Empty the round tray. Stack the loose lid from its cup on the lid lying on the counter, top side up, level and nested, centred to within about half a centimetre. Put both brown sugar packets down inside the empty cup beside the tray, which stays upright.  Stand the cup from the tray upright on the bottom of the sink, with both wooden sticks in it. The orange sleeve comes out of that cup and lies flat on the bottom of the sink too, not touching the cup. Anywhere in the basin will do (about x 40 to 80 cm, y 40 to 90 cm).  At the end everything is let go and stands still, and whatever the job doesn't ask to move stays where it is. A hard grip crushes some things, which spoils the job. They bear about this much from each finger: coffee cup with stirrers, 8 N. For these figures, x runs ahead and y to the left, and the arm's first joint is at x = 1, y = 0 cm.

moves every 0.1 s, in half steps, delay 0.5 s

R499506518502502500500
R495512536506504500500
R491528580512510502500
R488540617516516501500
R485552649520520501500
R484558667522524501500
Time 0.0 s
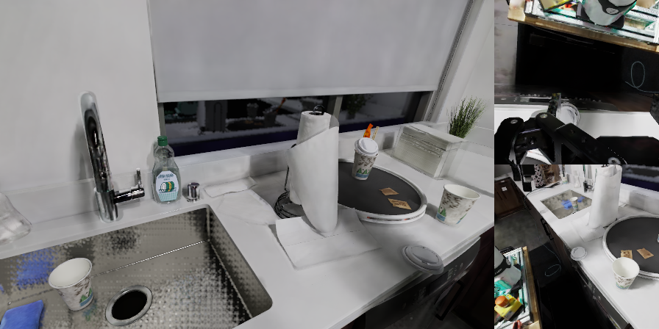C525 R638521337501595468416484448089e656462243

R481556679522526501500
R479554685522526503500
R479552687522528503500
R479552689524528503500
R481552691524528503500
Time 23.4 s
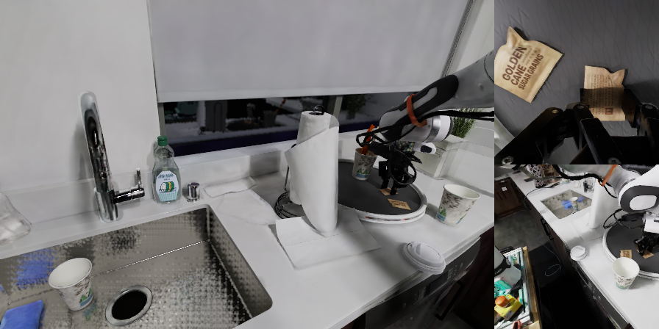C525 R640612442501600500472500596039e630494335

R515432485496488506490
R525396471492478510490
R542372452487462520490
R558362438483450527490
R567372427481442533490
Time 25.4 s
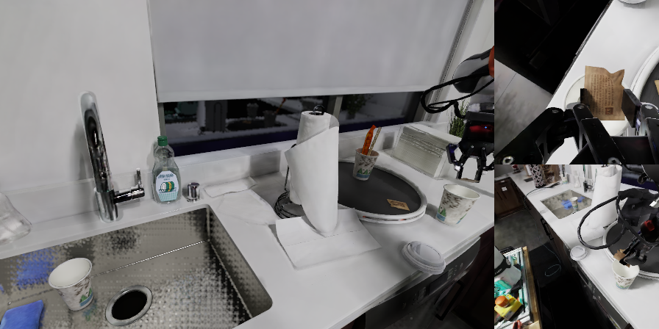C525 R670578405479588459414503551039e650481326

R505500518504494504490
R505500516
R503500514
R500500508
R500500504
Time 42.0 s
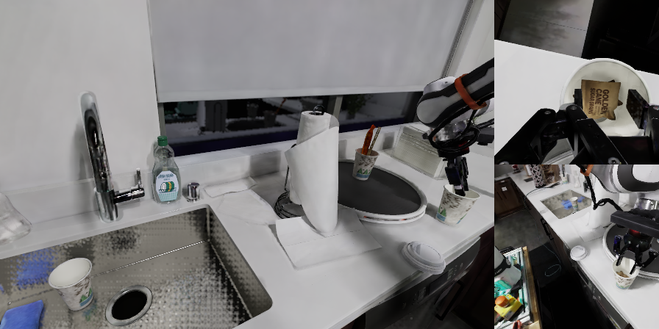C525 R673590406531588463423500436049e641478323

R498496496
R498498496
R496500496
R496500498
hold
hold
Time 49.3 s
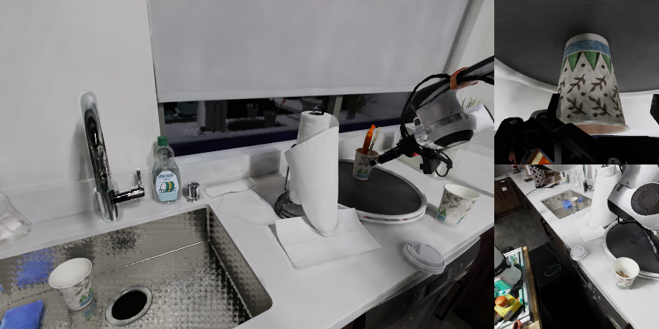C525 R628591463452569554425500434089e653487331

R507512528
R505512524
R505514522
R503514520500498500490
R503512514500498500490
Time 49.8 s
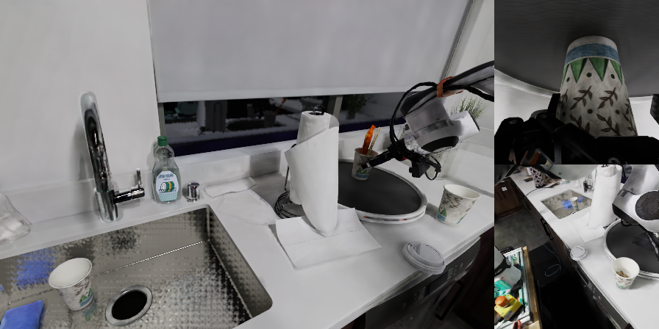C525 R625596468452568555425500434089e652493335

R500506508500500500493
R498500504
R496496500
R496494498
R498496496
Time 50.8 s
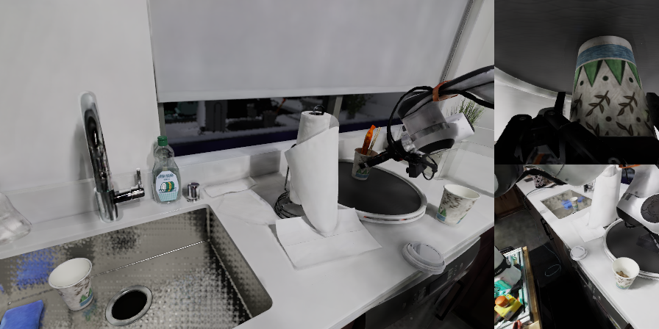C525 R625598472452568555425500434079e652497338

R502466494
R502456494
R500438492
R500424488
R499428484
R497436478496496500500
R499460474494496500500
R499480474494494500500
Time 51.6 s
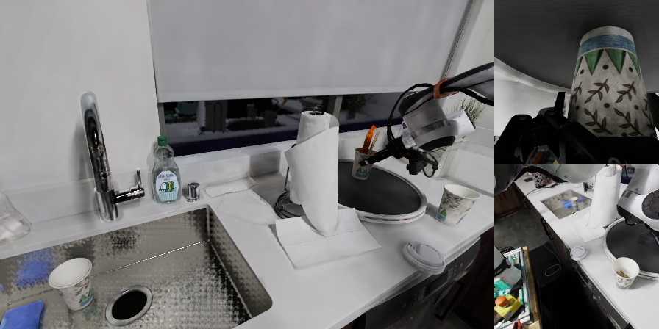C525 R626594473453568556424501435079e652495337

R499494474494496500500
R499502476494496502500
R499502478494496502500
R497498478496496502500
R499496482
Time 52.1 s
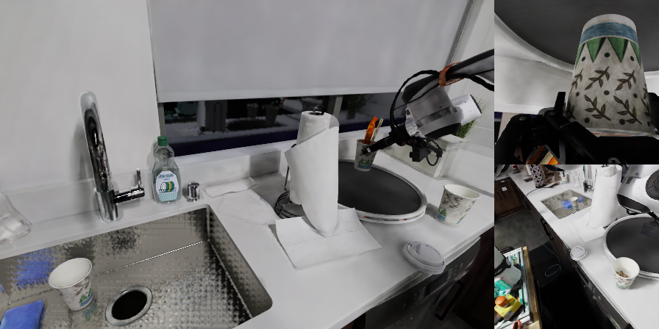C525 R626583474453567558423502436079e651491334

R498494488
R498494492
R498496496
hold
hold
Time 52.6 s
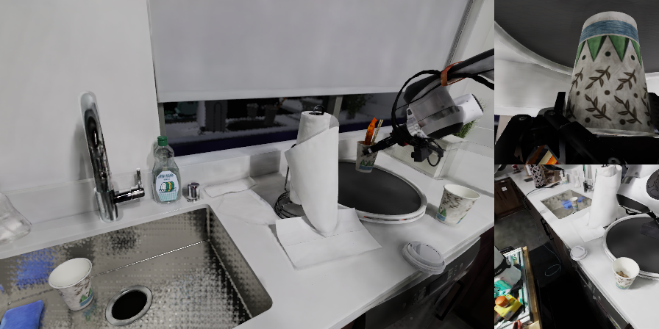C525 R626584472452568556424500435079e651490333

R500502504
R500500504
R500500506
R500500506
R500500504
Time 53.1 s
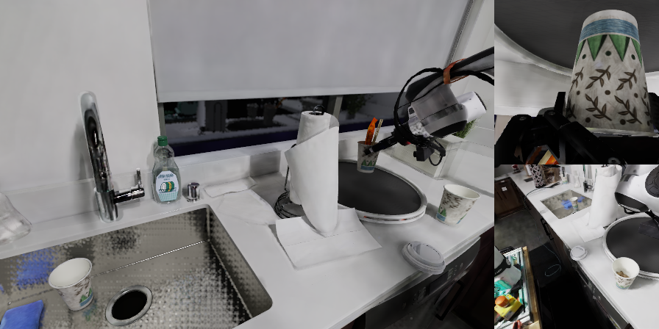C525 R626583471452568555425500434079e651488332

R500500504
R500500504
R500500504
R500500504
R500500504
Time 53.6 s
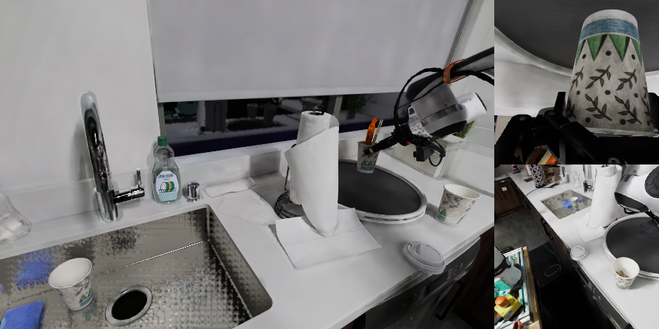C525 R626583470452568555425499434079e651488332

R500500504
R500500504
R500500504
R502482502
R502464498
R496422488
R487384476
R467350467496504500500
R450332458494508498500
R436332448492510498500
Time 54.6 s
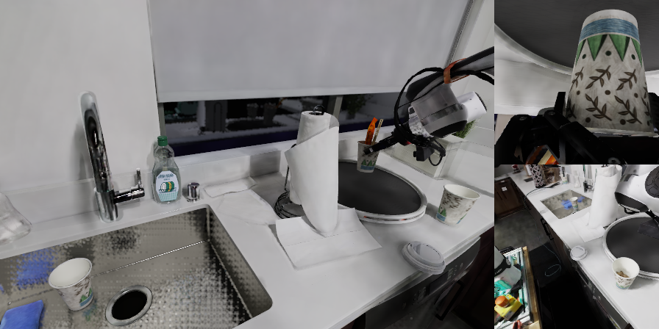C525 R626582471452568555425500434079e650487331

R428340443490512496500
R426350439490512496500
R426360439490512496500
R418370435490512498500
R410380433490514498500
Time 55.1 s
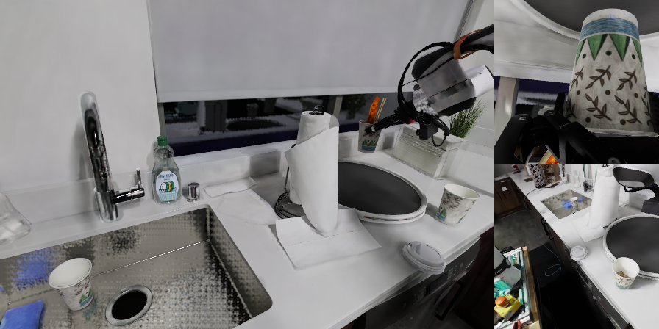C525 R621558472451565558424502435079e647480325

R395394430490514498500
R385406428490514496500
R375422425492514496500
R371434425492516496500
R365448423494516498500
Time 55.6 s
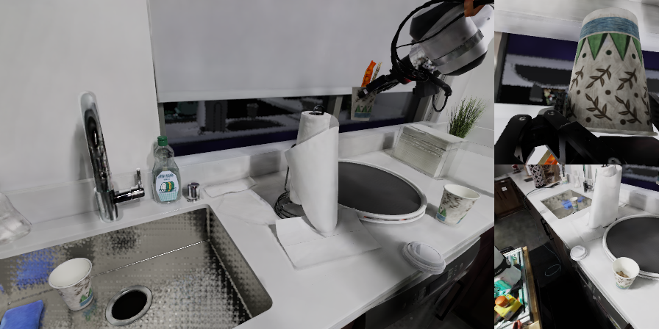C525 R603527466454565561421501439079e639469312

R363456423496516498500
R361466421498516498500
R361472419498518498500
R361480415500518500500
R361486411500516500500
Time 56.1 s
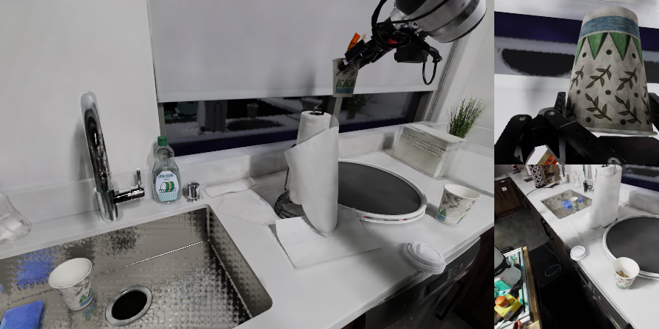C525 R577507455457567561418500443079e634465302

R365498407502516500500
R368506403502516500500
R374520395500516500500
R378532388500516500500
R382552388500516500500
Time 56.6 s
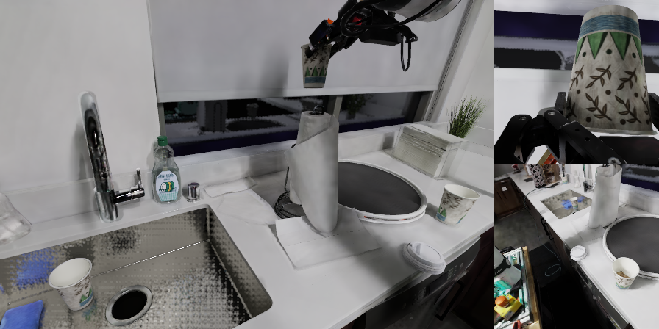C525 R548500439462568562415500448079e629463297

R384566390500516500500
R388586396500514500500
R388600404500514500500
R393616414500512500500
R395626420502510500500
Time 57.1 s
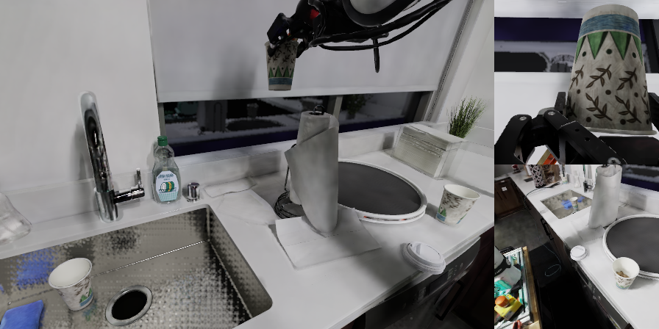C525 R521502420465568565412500453079e623463293

R401636428502508500500
R406642433502508502500
R412648441502508502500
R414650447504508502500
R416650453504506502500
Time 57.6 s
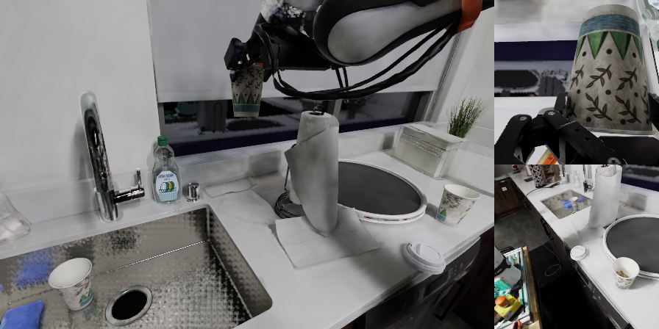C525 R501515402470569566409500458079e617465292

R414650457504506504500
R417650465504506504500
R419650469506506504500
R423652477506504504500
R427654483506504504500
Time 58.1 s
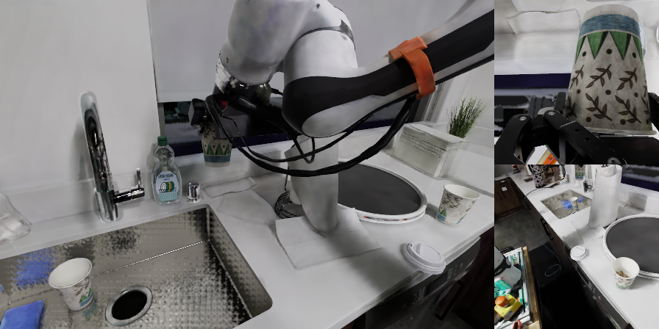C525 R484544386472570566408500461079e605472296

R436656492506502504500
R442658500506502506500
R450658510504502506500
R455658516504500508500
R457652516504498508500
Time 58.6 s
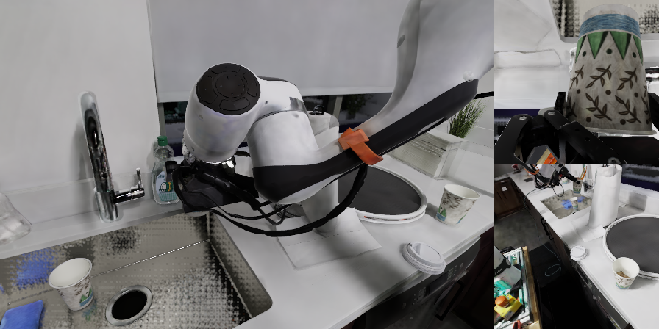C525 R472573378474570566407501463079e591484299

R459648516504496510500
R462636509502496510500
R464624505502496510500
R468612501502496510500
R470602497502496510500
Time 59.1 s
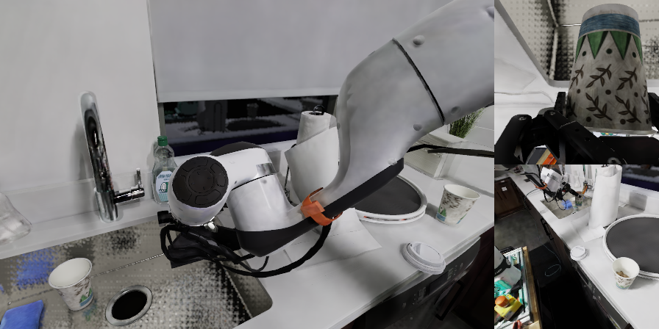C525 R467602378477570568406503465079e579500302

R474588493502496510500
R476578491500496508500
R480564487500496508500
R483552483500496508500
R489540474500496510500
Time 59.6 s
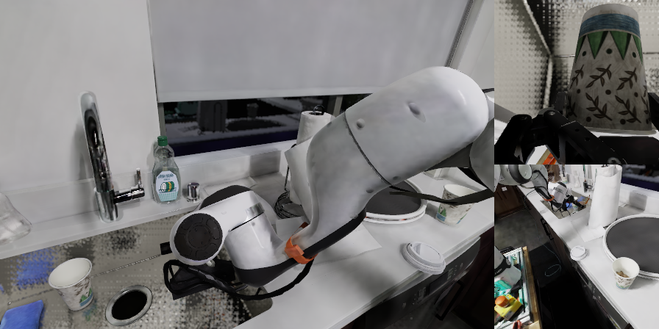C525 R466625380477569568406504465079e573517304

R493530466500496510500
R497524460500498508500
R504522456500498506500
R510520456498498506500
R515520459
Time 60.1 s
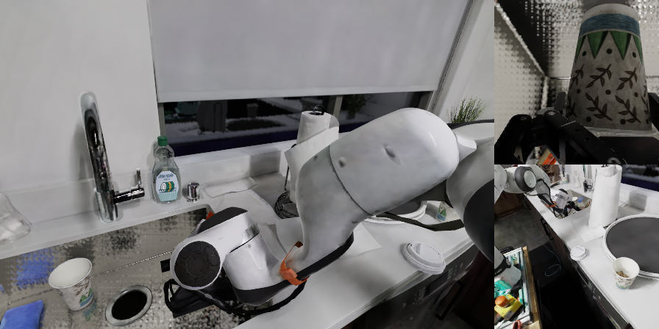C525 R465636378477569568406503465079e570527304

R515514469
R513508478
R511504482
R511502484
R511502484498498504510
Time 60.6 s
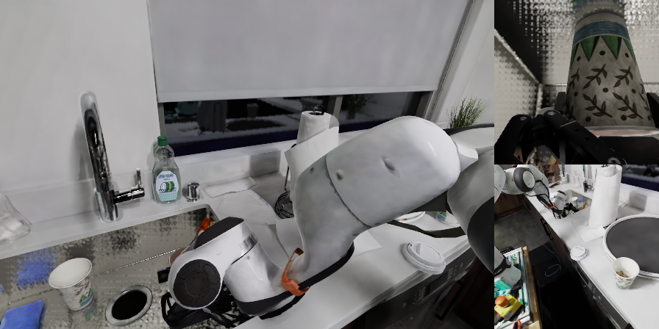C525 R464639374475568569406502465080e569528302

R509502484498498502510
R508500488498500502507
R504498494
hold
hold
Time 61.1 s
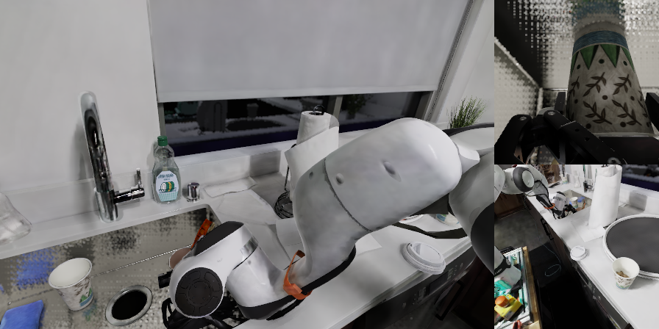C525 R465641372475568569407501464081e569527301

hold
R498502502
R498504502
R498504502
R498504500
